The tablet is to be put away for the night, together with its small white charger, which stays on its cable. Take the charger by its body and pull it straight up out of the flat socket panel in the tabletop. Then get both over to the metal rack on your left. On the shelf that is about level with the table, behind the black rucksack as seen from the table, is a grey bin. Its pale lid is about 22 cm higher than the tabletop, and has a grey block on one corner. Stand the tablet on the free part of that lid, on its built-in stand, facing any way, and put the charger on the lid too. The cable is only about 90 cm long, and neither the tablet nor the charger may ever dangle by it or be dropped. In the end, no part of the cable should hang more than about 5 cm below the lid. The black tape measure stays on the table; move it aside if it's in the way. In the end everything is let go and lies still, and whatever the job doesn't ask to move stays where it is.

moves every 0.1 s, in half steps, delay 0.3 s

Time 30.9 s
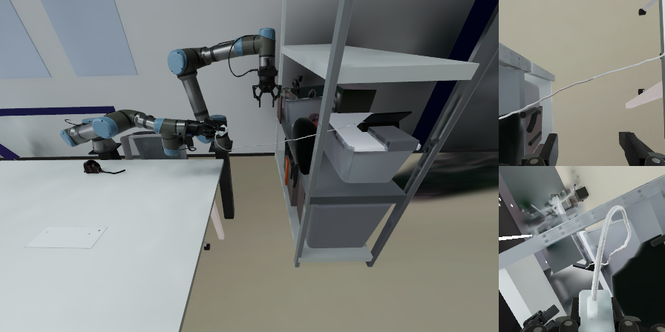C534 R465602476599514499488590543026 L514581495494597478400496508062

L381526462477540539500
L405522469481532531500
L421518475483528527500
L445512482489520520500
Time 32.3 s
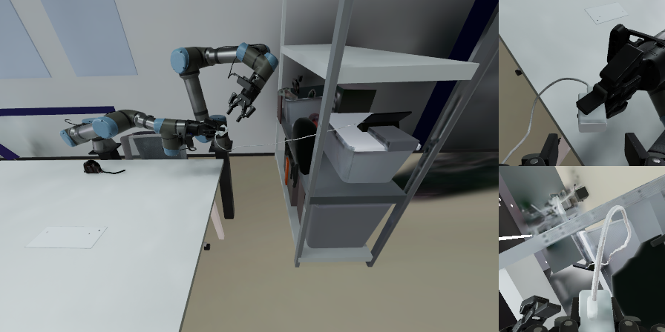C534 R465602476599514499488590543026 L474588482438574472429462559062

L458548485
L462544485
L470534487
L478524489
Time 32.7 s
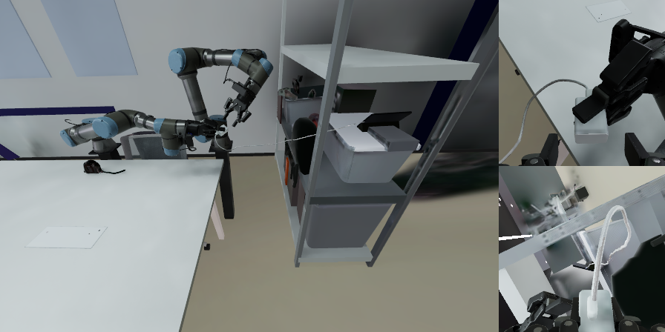C534 R465602476599514499488590543026 L468594481439574472428463558062

L490512494
L496504498
hold
hold
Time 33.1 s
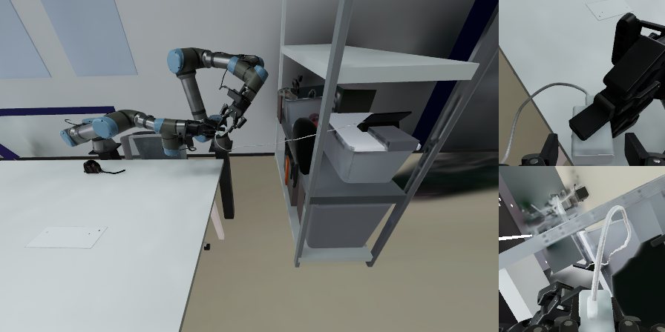C534 R465602476599514499488590543026 L463600478439574472428463558062

L500500500500498500460
L500500500500498500460
L500500500500498500460
L500500500500500500460
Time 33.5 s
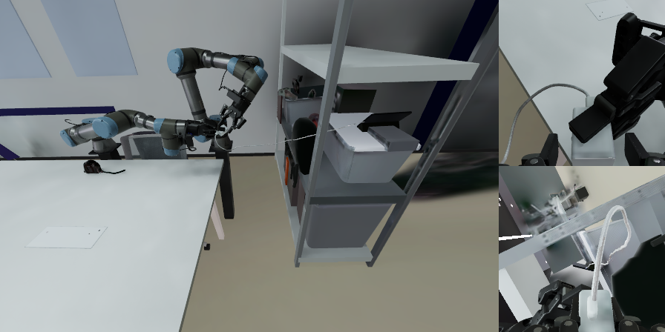C534 R465602476599514499488590543026 L463600478439574472428463558061

L500500500500500500463
L500500500500500500463
L500500500500500500463
hold
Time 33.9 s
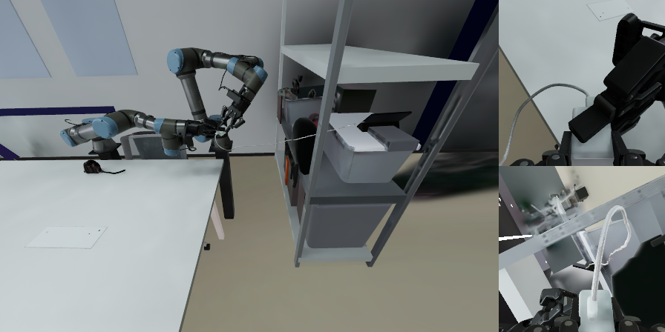C534 R465602476599514499488590543026 L462600478439574471427463558037

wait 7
R500500500500500500530
R500500498500500500530
R498500498500500500530
R496500498500500500520
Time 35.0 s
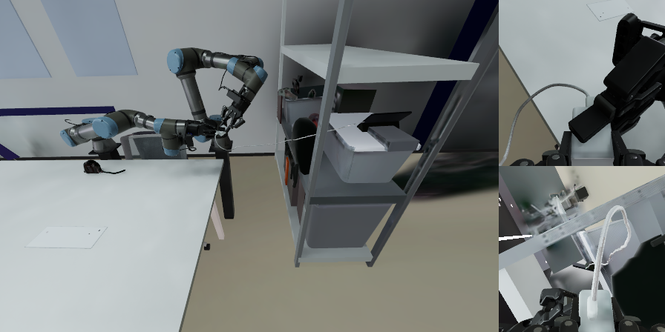C534 R465602476599514499488590543026 L462600478439574471427463558037

R480502497500502502507 L518502501
R466490499 L536504501
R436484498 L570500510502486494490
R416482495 L589494521506474488490
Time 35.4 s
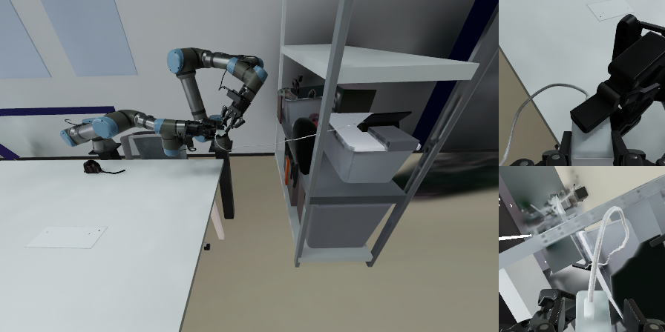C534 R465603476599514499487589543056 L463600478439574471427463558037

R402482483 L599478541511448478490
R403480471 L594468557513436472490
R417482465 L592458567515422466490
R431486472 L594460567515422468490
